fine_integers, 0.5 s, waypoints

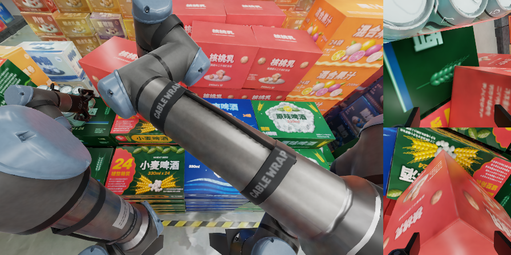R 566 120 1292, 40 23 -89, -34 93 9, 88. L 620 441 1088, 58 -18 -80, 76 -23 61, 87. Camera 90 -10 1671, 56 -4 -83, -4 -100 2
56614,11976,129158,-4423,26492,2336,8756,61958,44114,108809,20632,15328,5163,8711

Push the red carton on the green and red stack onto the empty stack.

56983,12401,123761,-4433,26485,2329,8759,61900,44133,108736,20641,15331,5161,8760
